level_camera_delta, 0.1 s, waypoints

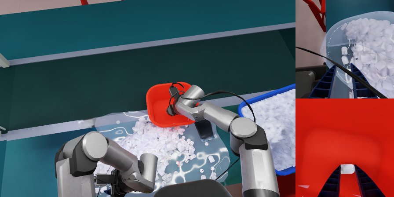R 146 1092 437, -9 96 26, 94 0 34, 30. L -175 1008 56, -63 77 -10, -8 7 99, 30. Camera 1102, 0 91 42, 100 0 0

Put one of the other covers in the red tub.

R501500500500498499513 L500500500500498500499
